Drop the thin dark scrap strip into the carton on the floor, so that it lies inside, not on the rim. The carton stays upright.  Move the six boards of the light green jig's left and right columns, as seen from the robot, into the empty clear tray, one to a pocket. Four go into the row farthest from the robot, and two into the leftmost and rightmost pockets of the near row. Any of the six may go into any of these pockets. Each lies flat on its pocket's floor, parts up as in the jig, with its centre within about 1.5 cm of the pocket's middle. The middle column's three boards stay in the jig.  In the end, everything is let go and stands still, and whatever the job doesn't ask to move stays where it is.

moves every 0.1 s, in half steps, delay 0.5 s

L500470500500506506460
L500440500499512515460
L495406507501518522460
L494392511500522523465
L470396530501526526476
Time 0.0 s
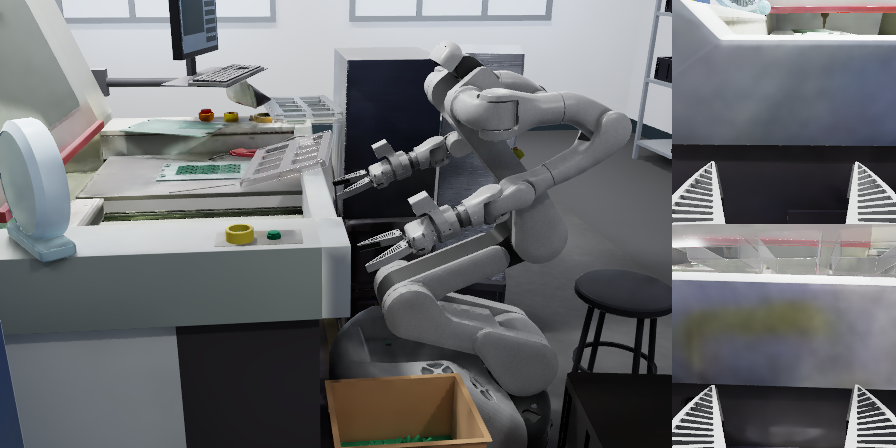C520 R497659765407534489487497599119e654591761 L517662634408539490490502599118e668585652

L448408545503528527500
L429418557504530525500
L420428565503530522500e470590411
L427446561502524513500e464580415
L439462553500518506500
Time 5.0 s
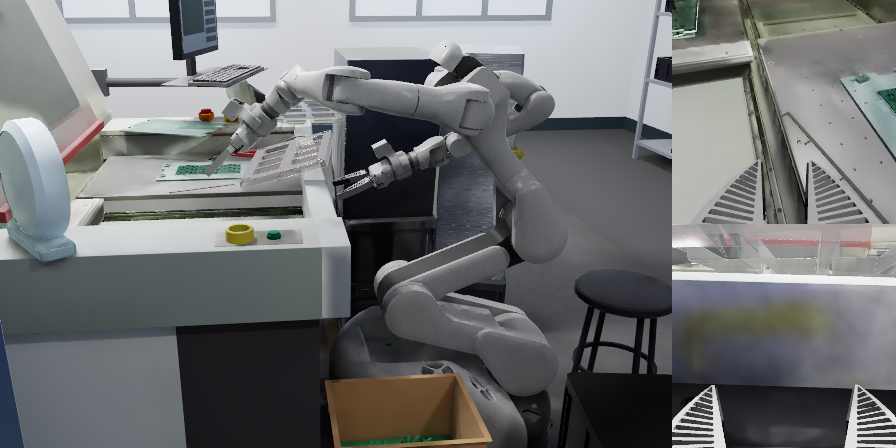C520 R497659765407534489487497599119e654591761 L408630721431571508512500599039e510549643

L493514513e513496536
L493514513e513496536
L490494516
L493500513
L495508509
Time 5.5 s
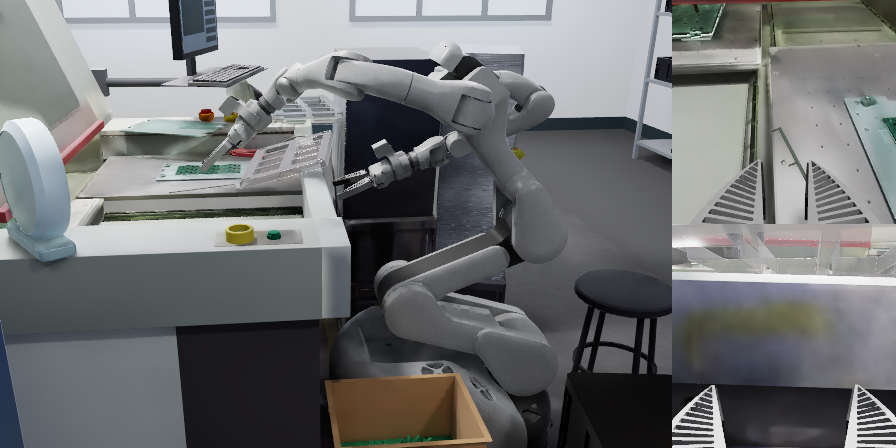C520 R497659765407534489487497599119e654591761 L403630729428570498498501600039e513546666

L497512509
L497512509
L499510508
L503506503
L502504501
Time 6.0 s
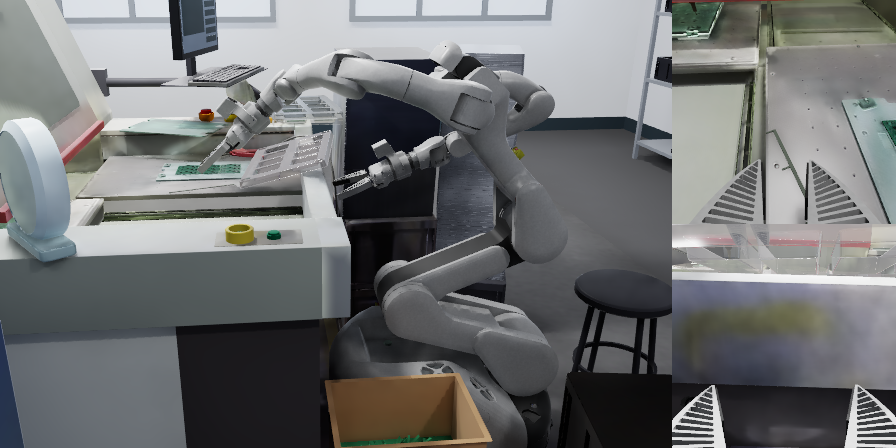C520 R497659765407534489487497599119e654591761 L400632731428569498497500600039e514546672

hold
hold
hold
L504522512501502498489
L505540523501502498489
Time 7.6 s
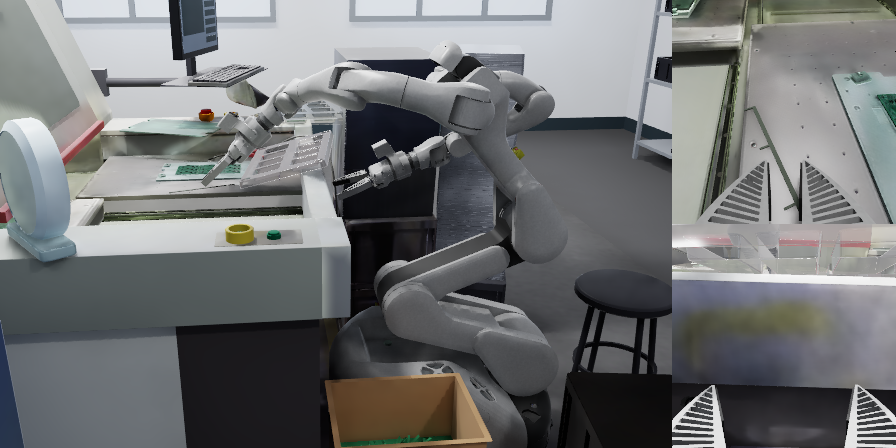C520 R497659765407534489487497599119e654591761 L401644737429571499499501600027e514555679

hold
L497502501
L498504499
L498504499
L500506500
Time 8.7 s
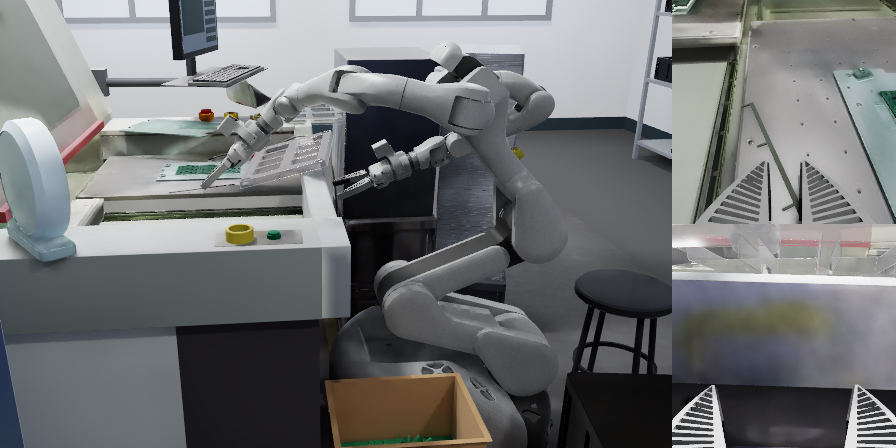C520 R497659765407534489487497599119e654591761 L400647737429570499499501600027e514557680

L500490500
L500492500
L500494500
L502490501
L502484501
L500488500
L502496501
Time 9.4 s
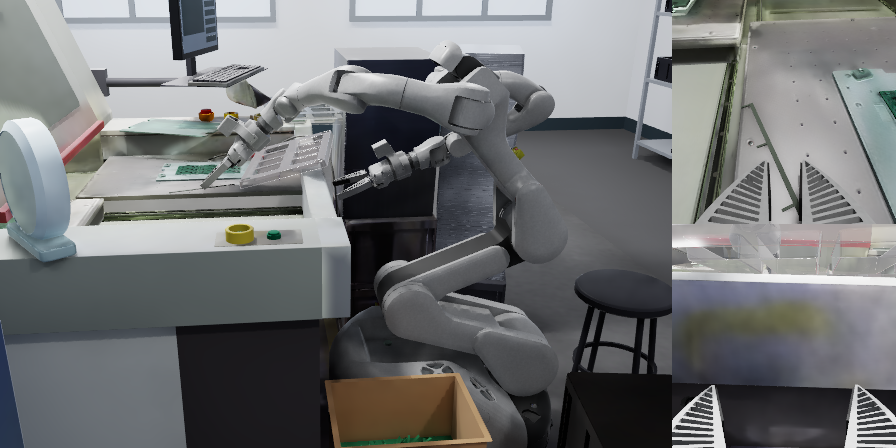C520 R497659765407534489487497599119e654591761 L400646737429570499499501600027e514556680

L502498501
hold
L503504499
L503508499
L501510498
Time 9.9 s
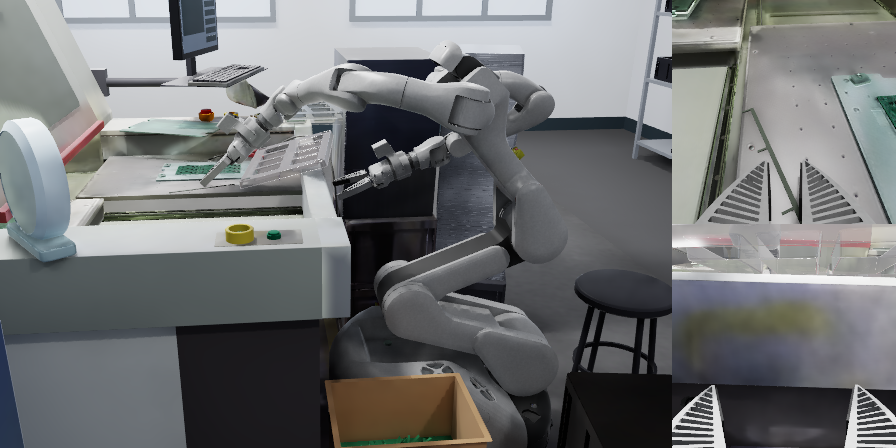C520 R497659765407534489487497599119e654591761 L400644737429570499499501600027e514555680

L499512497
L499512497
L498508499
L497504501
L499504502
L500506500
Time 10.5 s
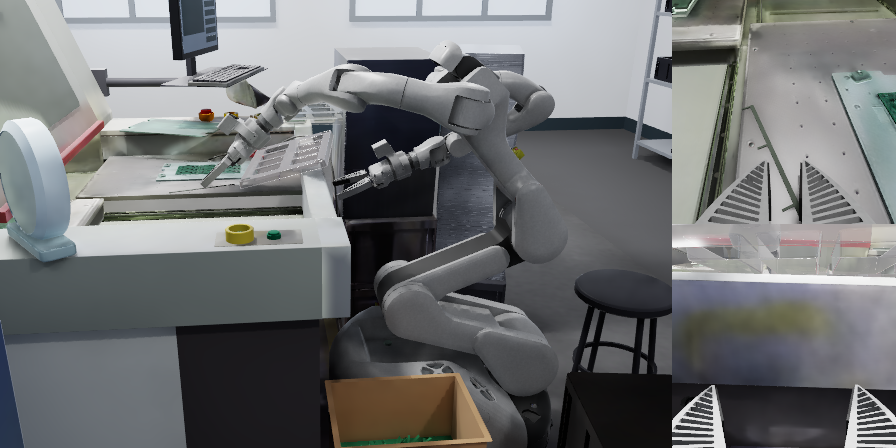C520 R497659765407534489487497599119e654591761 L401645737429570499499501600027e514556680

L498506499
L500506500
L500506500
L500504500
L500504500
L500506500
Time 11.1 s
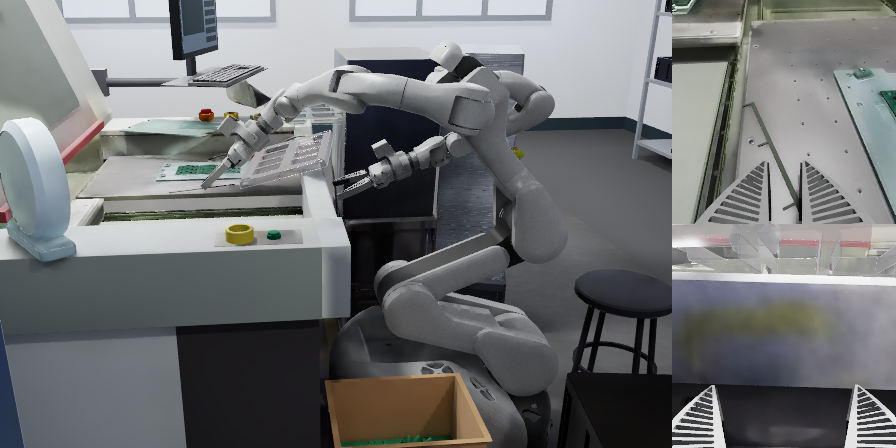C520 R497659765407534489487497599119e654591761 L400647737429570499499501600027e514556680

L500506500
L500506500
L500504500
L500504500
L500506500
L500506500
L500504500
hold
L500502500
L500502500502502501473
L500504500502502501473
L500502500500500500491
L499500502e502504507
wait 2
L500498500
L500494500
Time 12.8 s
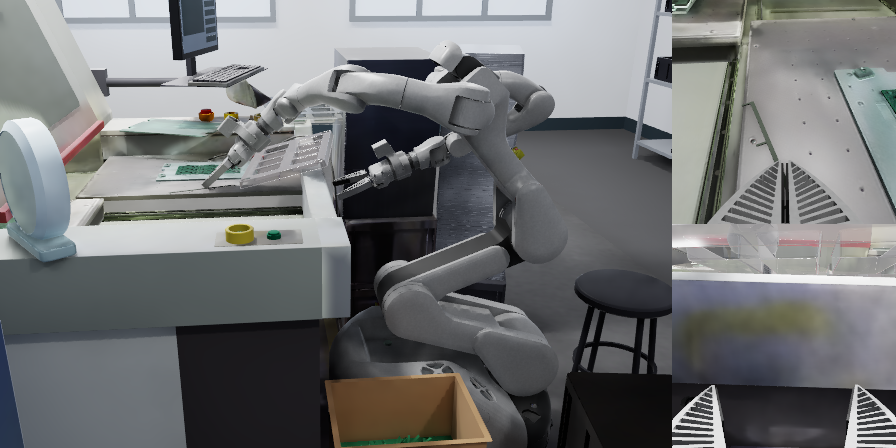C520 R497659765407534489487497599119e654591761 L400647737429570499499500600002e514556678

L494472500
L489454500
L491440501
L496438499
L498460499
L497482497
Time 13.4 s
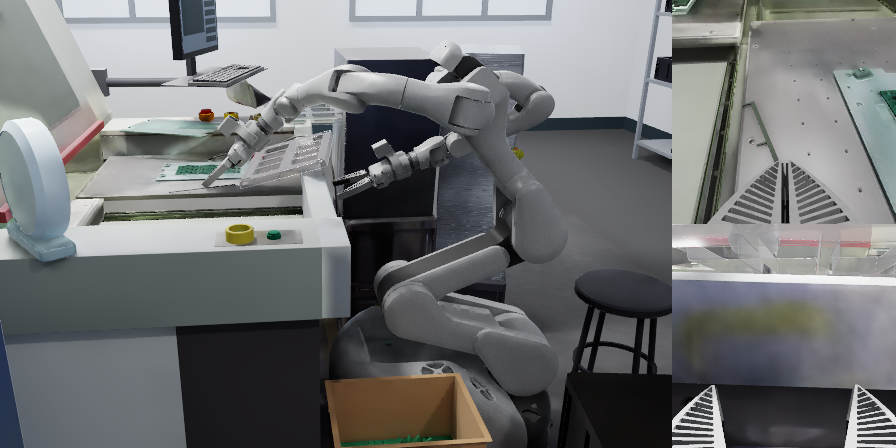C520 R497659765407534489487497599119e654591761 L400646737429570499499500600002e514555679

L501496498
hold
hold
hold
hold
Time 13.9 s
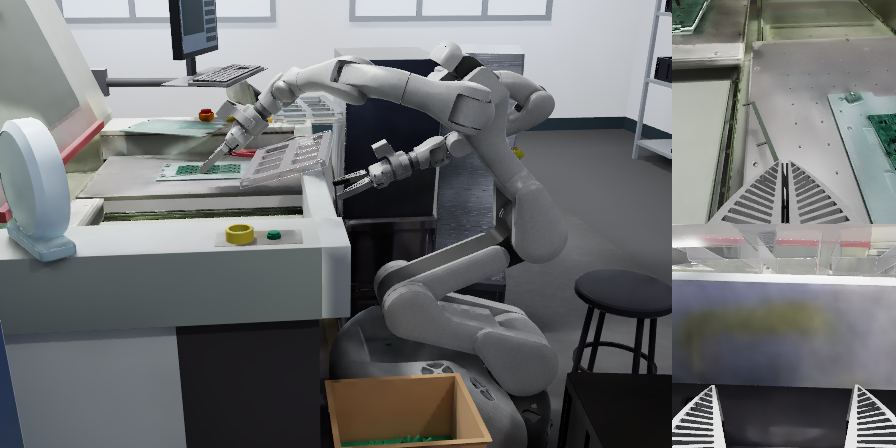C520 R497659765407534489487497599119e654591761 L399635737429570499499500600002e515551679

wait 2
L526492488499510497499
L551486476496518494499
L530482477499512497499
L530480477499512497499
L549480475497520497499
L558476468495522496499
L537480473496516499499e522452457
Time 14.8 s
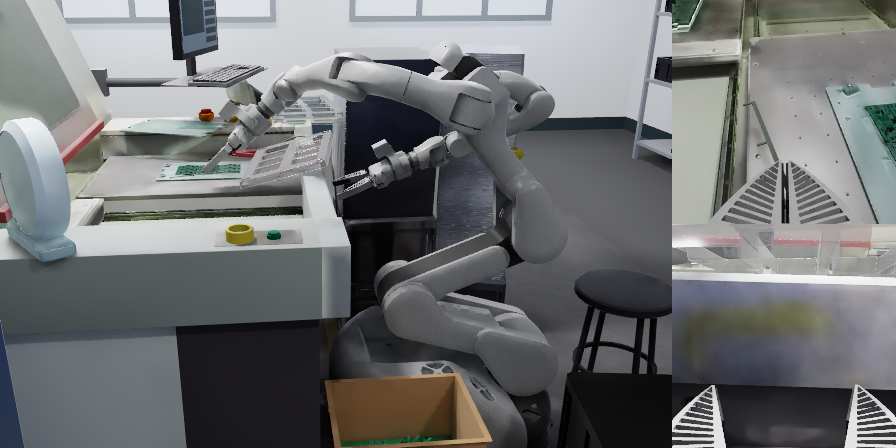C520 R497659765407534489487497599119e654591761 L404635736430572502504502600002e515547674

L537478475497516497499e527452461
L550476473495520496499
L558476468496524494499
L537484475497516497499
L535484472494516498499
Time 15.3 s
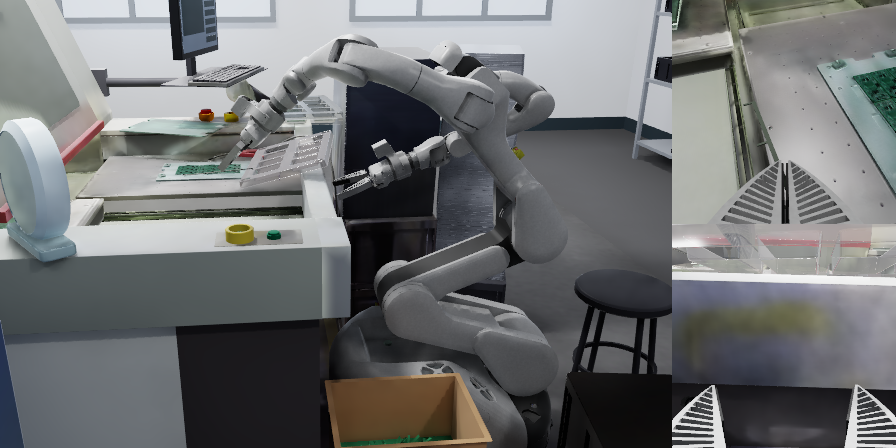C520 R497659765407534489487497599119e654591761 L416631729434575510519504598002e516535657

L551484469493522495499
L560480464494524494499
L535486474497516497499
L535486474496516499499
L551486469495522496499
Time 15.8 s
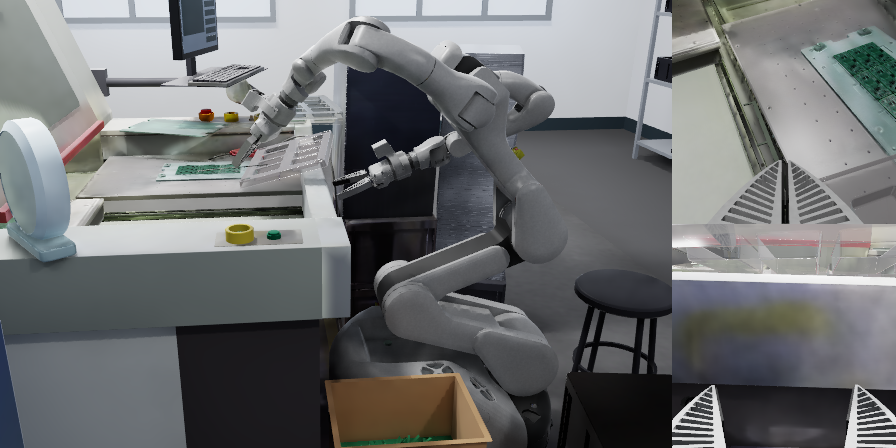C520 R497659765407534489487497599119e654591761 L428627724440578518535506593002e522526645

L560482464494524494499
L532486475495514496499
L533486478496514499499
L552484474495522496499
L561480466494526494499
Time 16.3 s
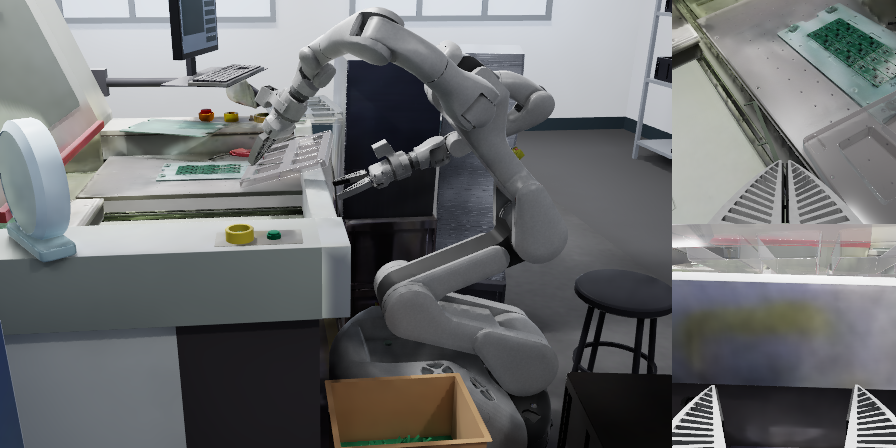C520 R497659765407534489487497599119e654591761 L441623718447581525552507585002e529521633

L531486477497514497499e516504466
L534488476497514497499e515508465
L552490467493522495499
L562486463494524494499
L534490476497514497499
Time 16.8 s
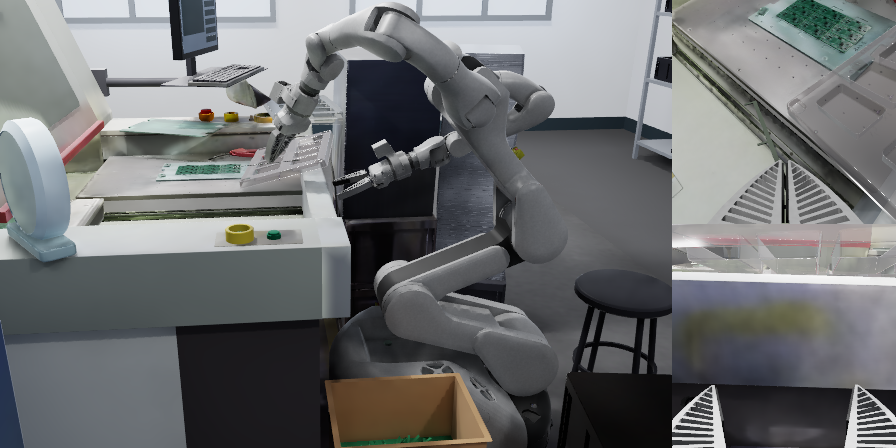C520 R497659765407534489487497599119e654591761 L454620711456585530567508574002e536518623

L534490476495514496499
L552486472493522495499
L560484462494524494499
L537494473495514496499
L535496472495512496499
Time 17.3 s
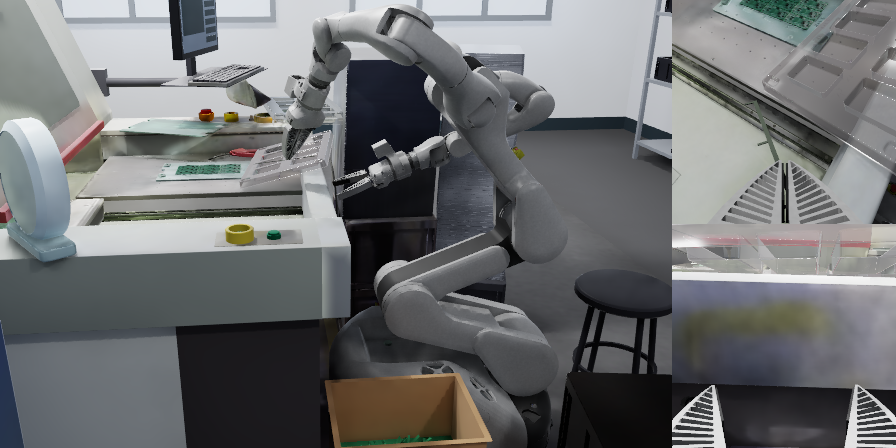C520 R497659765407534489487497599119e654591761 L466616705465587534578507562002e543519614

L552492467494520494499
L561490460494522492499
L540498470496514494499e527496484
L539504467494510494499e531492490
L546490465495516496499
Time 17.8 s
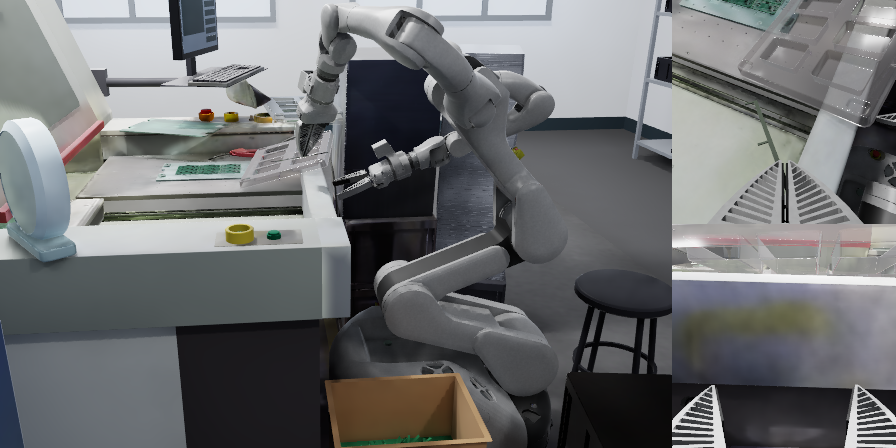C520 R497659765407534489487497599119e654591761 L478612699474590535588506548002e548520608

L554496455492518493499
L538504465494510494499e527498489
L537512462494508494499e531494492
L539506456493510495499
L545512450492510493499
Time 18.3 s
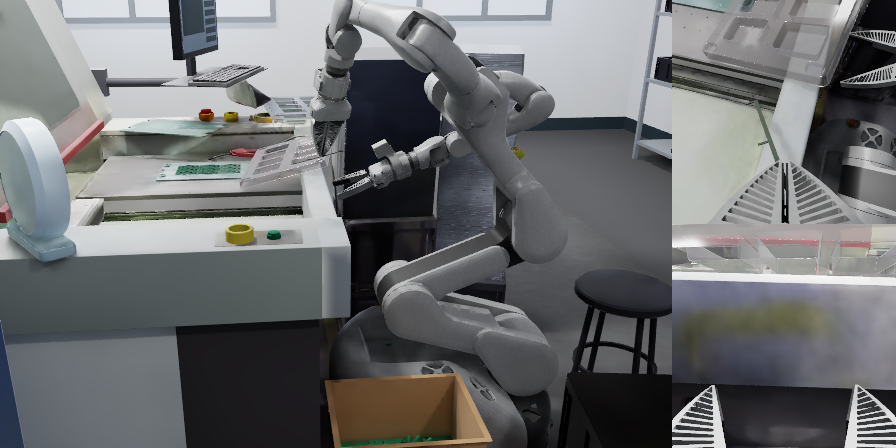C520 R497659765407534489487497599119e654591761 L491610692485593534594503533002e553522603

L530512462493506495499
L527518461491502495499e525494496
L529528447490502492499e527492497
L529524447489504494499
L519516464493502495499
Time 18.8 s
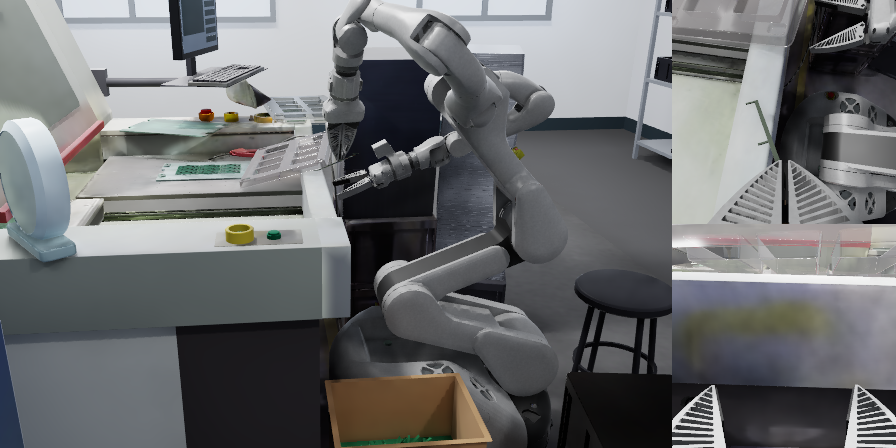C520 R497659765407534489487497599119e654591761 L503612682495595530598498522002e560523598

L515524463493500495499
L518538449490496492499e511498498
L523542442488496492499e513494500
L508520465492500497499
L510524465493498495499
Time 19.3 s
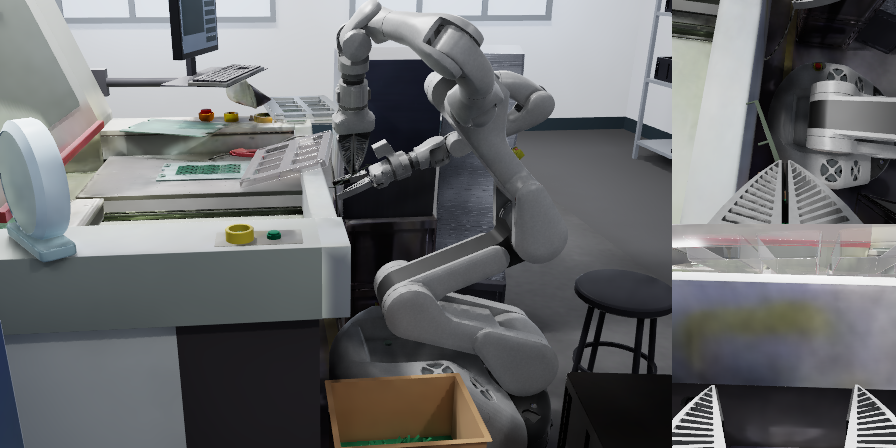C520 R497659765407534489487497599119e654591761 L511618670502598522598493519002e565524596

L515540452489496494499
L518546445488494492499e502492505
L514530460491496495499e504482512
L501520462490498499499
L509536452489496494499
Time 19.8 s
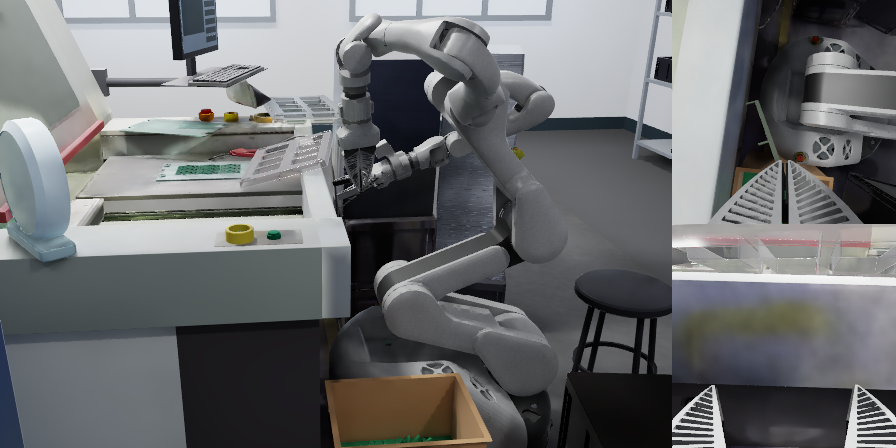C520 R497659765407534489487497599119e654591761 L515625660508599515597489522002e567524595

L516544444488496492499
L516532461491496495499e497486514
L516532461491496495499e495480520
L509532452489498494499
L509540446487496493499
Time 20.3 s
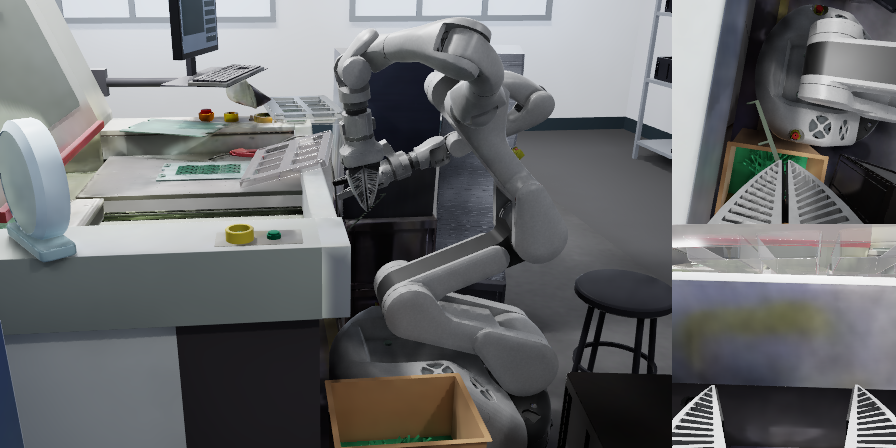C520 R497659765407534489487497599119e654591761 L519636648514599506595485528002e567523595

L509530463491496495499
L513532458489496494499e483486519
L515540446487496493499e477484524
L513540445488496492499
L507528462491498495499
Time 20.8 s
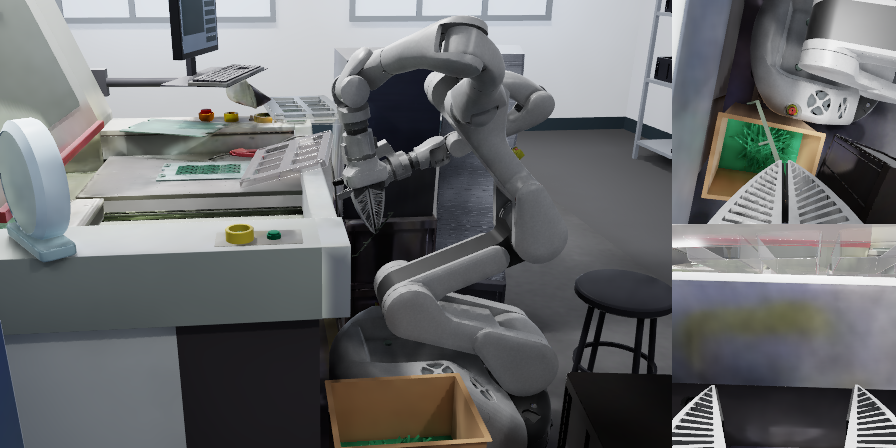C520 R497659765407534489487497599119e654591761 L524646636520598498593481533002e565522597

L510534459491498495499
L514542448490496492499
L518546443488494492499e462512510
L512532460491496495499e470504513
L513532462492498493499
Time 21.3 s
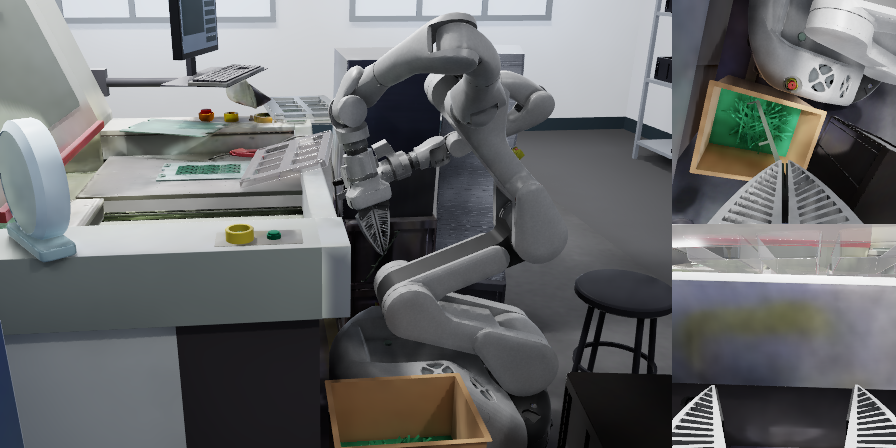C520 R497659765407534489487497599119e654591761 L528655625527596491590479538002e559522600

L516538455490496492499
L517538453490496492499
L513532458492496493499
L508520471493498495499
L506518477494500498499
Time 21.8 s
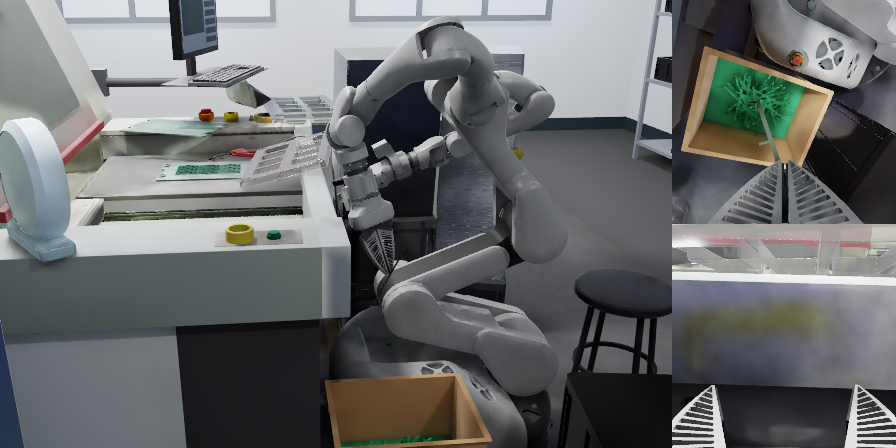C520 R497659765407534489487497599119e654591761 L531664613532593484587477543002e553524601

L507516475494500498499
L506514477495498496499
L504512478
L502510482496500499499
L504510489
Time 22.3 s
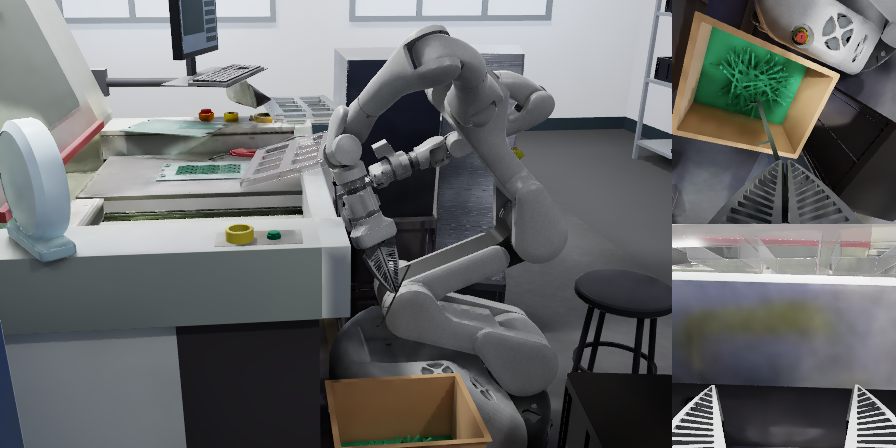C520 R497659765407534489487497599119e654591761 L534671605538590480585475547001e546528601

L502510488496500499499
L503508486e487502508
L503508486497498497499
L503506492
L503504497
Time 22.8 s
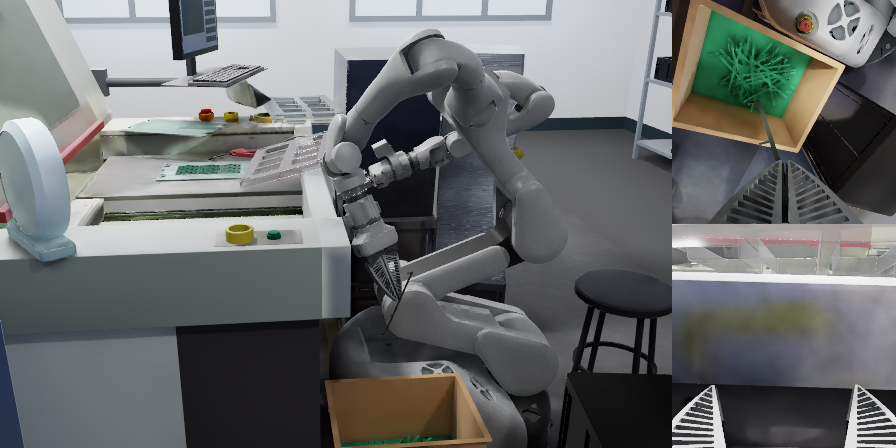C520 R497659765407534489487497599119e654591761 L536674602539589478584475548001e544530601

hold
hold
hold
L503500499500500500540
L503500499500500500540
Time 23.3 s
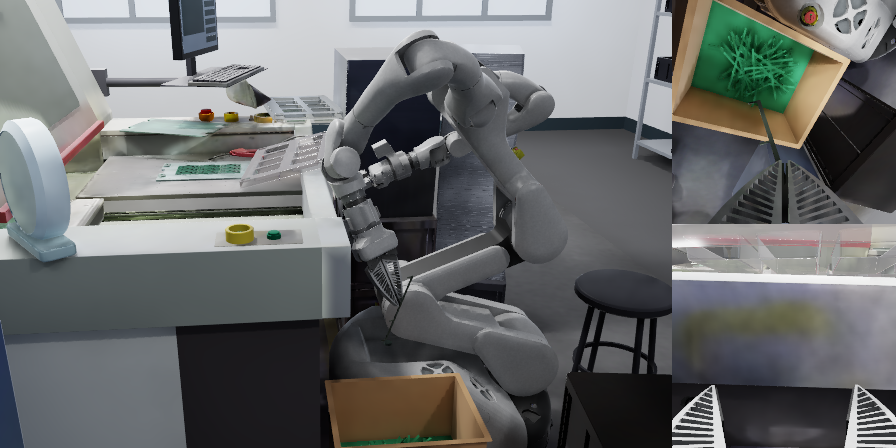C520 R497659765407534489487497599119e654591761 L536675599540588476583475550001e542531602

L500500500500500500535
L498500499500500500515
L500500500500500500507
hold
hold
hold
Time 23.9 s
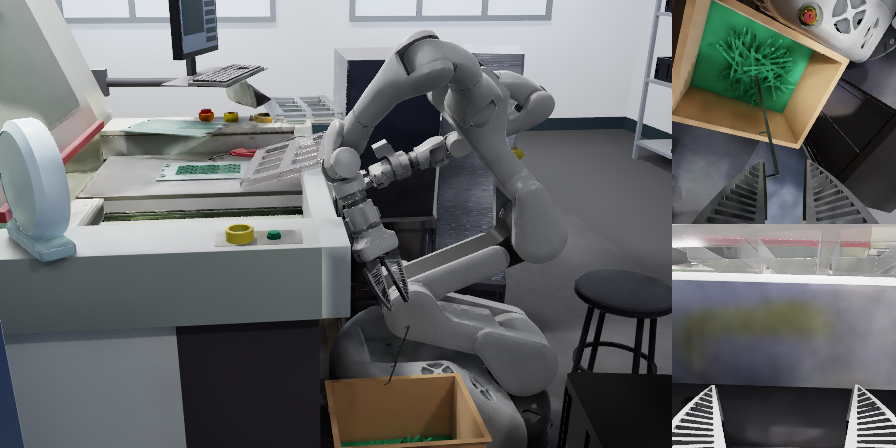C520 R497659765407534489487497599119e654591761 L536676599541588476583475550039e542531602

hold
hold
hold
hold
hold
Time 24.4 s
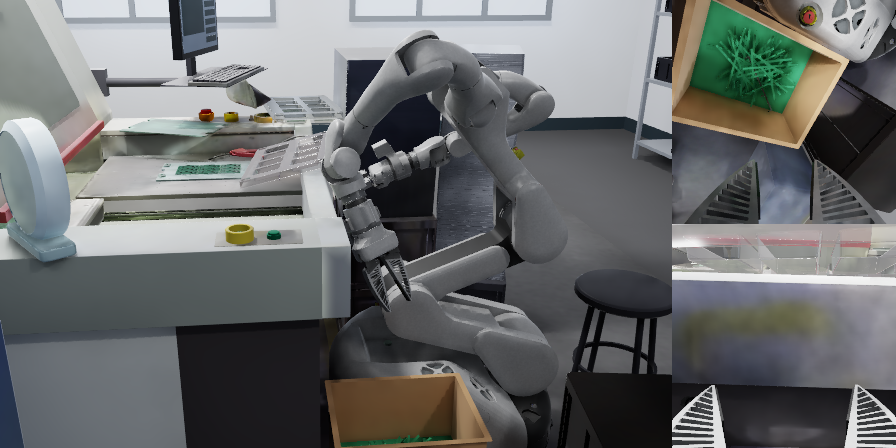C520 R497659765407534489487497599119e654591761 L536676599541588476583475550049e542531602

hold
hold
hold
R515474501497502508500
R530446504493502513500
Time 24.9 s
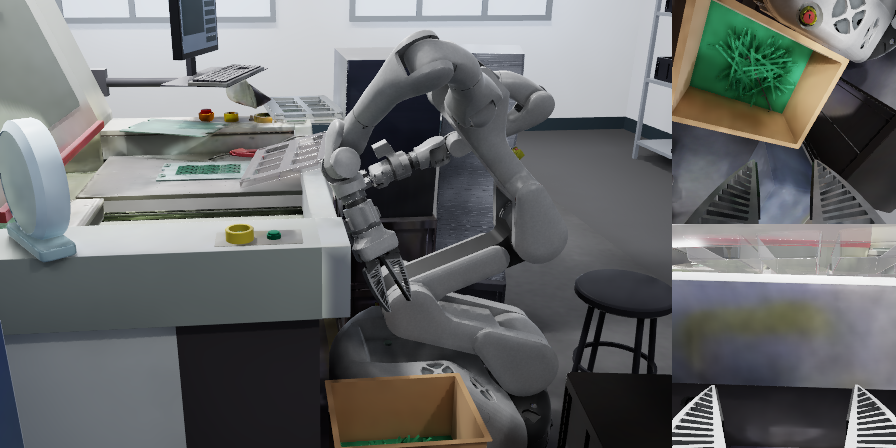C520 R497659765407534489487497599119e654591761 L536676599541588476583475550049e542531602

R534420506492500523500
R528400504494498530500
R520392503494496534500e504474518
R512390502494494536500e503498527
R500390500493494538500
R491386501495494538500
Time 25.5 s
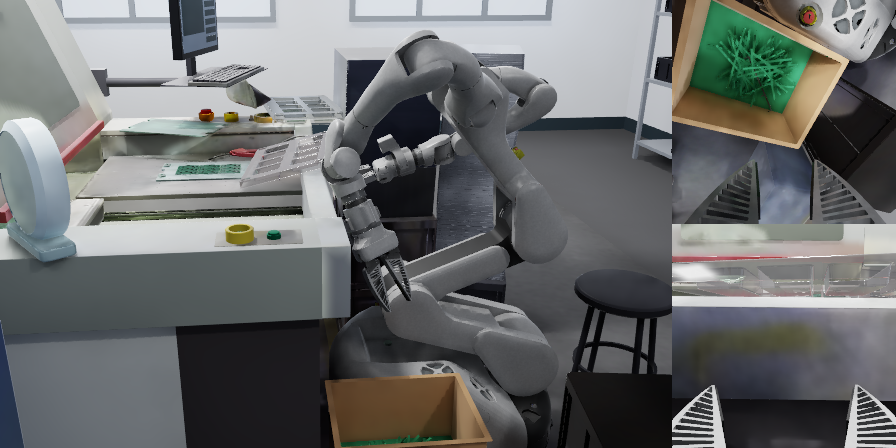C520 R500650765404526488488499599119e654585760 L536676599541588476583475550049e542531602

R459398507498496531500
R430412511497498520500
R421442512497500509500
R426470512499502502500
R428482513501504498500
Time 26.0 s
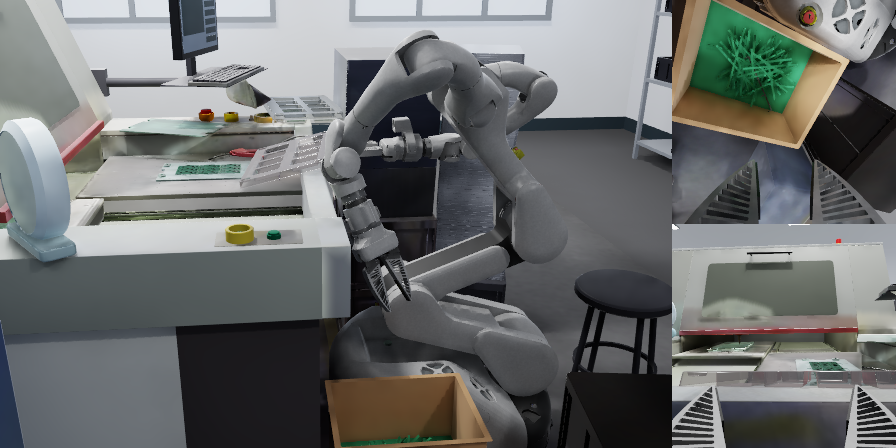C520 R503622767401494485485501599119e655583763 L536676599541588476583475550049e542531602

R452484509
R451488508499502497500e475552540
R435492515500502494500e462570554
R429490509502500494500
R450490503
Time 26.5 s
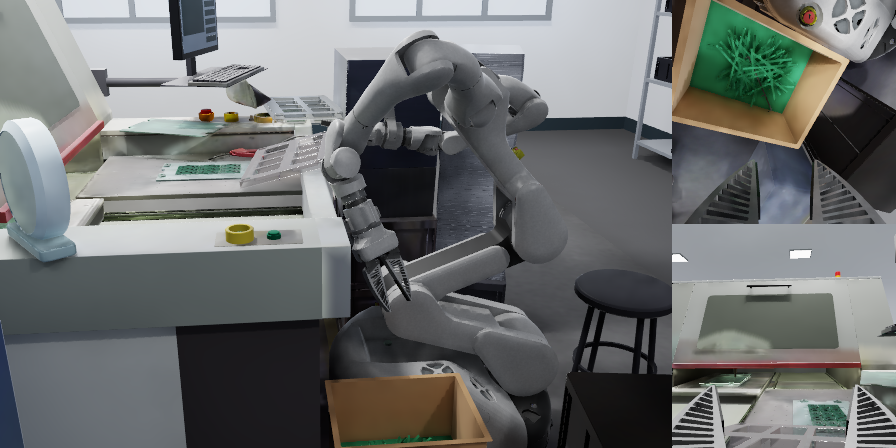C520 R487607770403484485484500599119e651600770 L536676599541588476583475550049e542531602

R450488503501502498500
R437490511499504496500
R428488511499502496500e413574567
R449488505e434546555
R449492505503502497500
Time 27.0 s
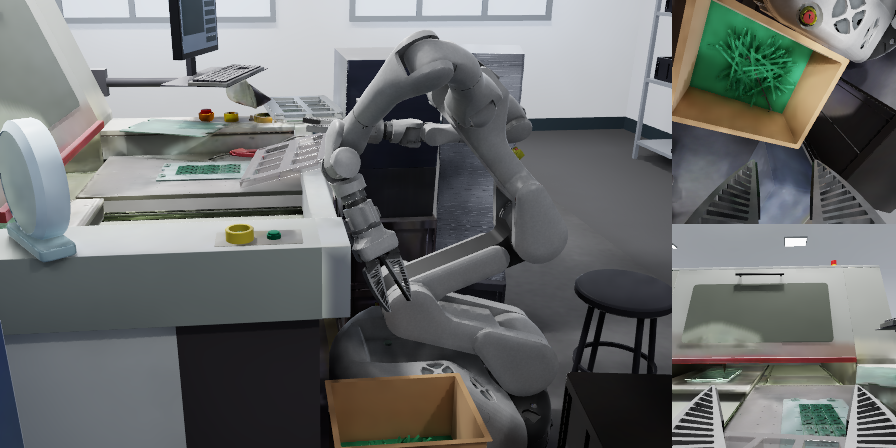C520 R472606773402489486486500599119e642616781 L536676599541588476583475550049e542531602

R436494513502504494500
R426490512502502494500
R448488509
R449488512501502496500
R437496516501502492500e400516547
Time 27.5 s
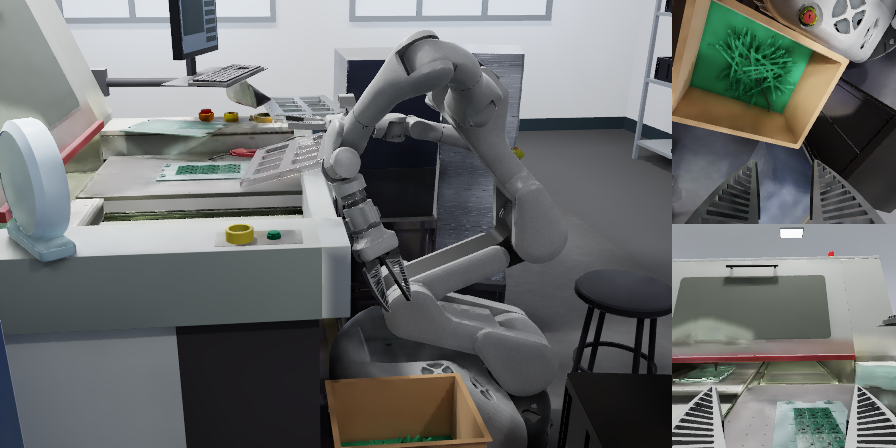C520 R458605776401493489488501599119e626631792 L536676599541588476583475550049e542531602

R426492516503502492500e386510551
R447490511504502495500
R450498514501500490460
R439514517500496481460
R429510526501496479460
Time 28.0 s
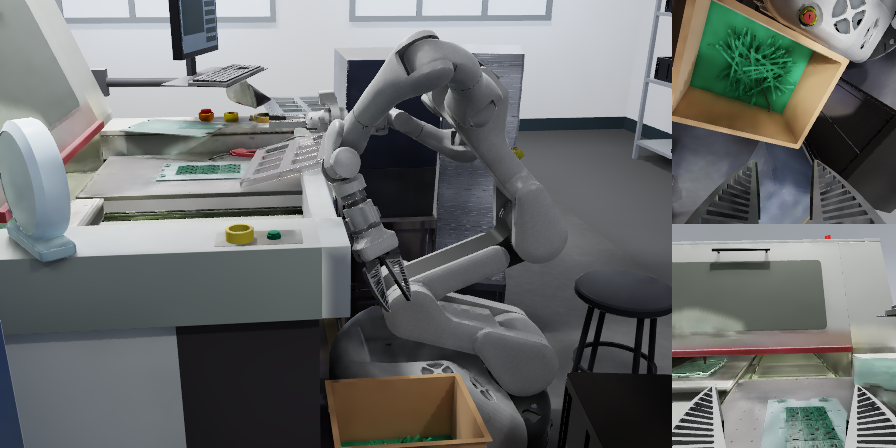C520 R443606779400499490490502600119e605640802 L536676599541588476583475550049e542531602

R455498518502498488480
R458502521501498485491
R448526522497494471500
R458512523501496479500
R462510525501494479500
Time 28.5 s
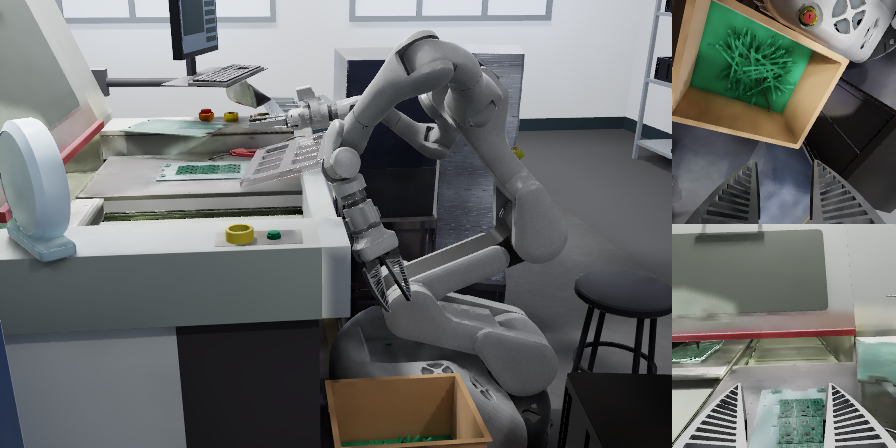C520 R430608781401510489489503599075e583640811 L536676599541588476583475550049e542531602

R457534521499490468500
R453530526499488466500
R454522528499488468500
R453520530497488467500
R451512536499490468500
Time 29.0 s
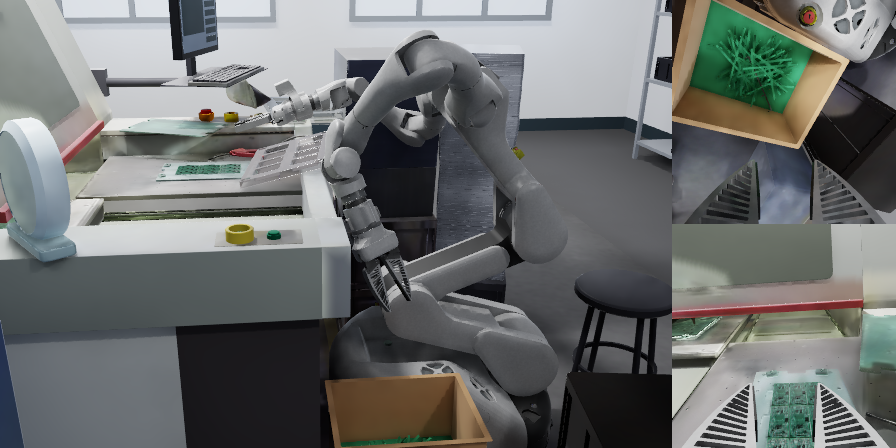C520 R417614786406531484485507599055e561629820 L536676599541588476583475550049e542531602

R444488544499494478500e390446469
R444482527498494482500e382478450
R456480504496494488500e409482457
R462474489494496498500e444482472
R467488492495498502500
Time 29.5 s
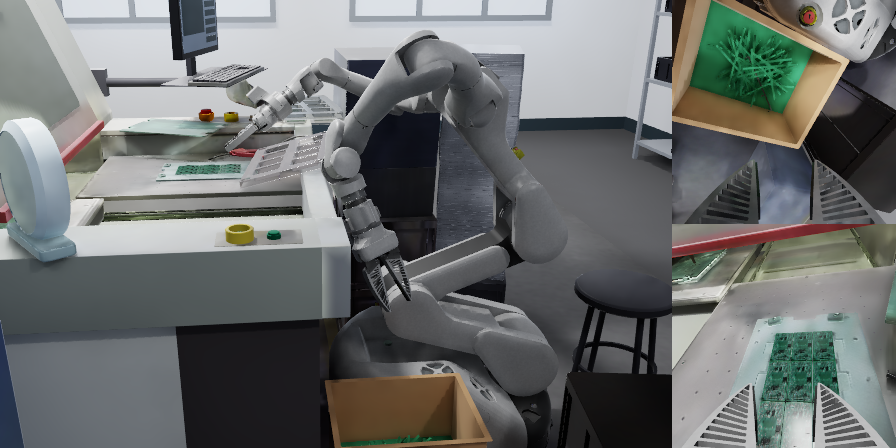C520 R408632788425560472477517596055e544606827 L536676599541588476583475550049e542531602

R477510494
R485504495
R489504496
R488508498e496490501
R489508496e497490501
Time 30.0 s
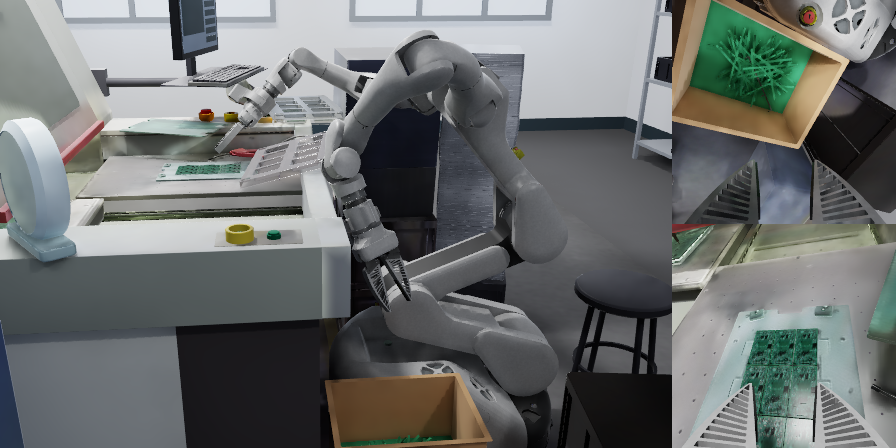C520 R399634794434568469476520595055e527599821 L536676599541588476583475550049e542531602

R489494500
R490498499
R492506497
R491506497
R492504497
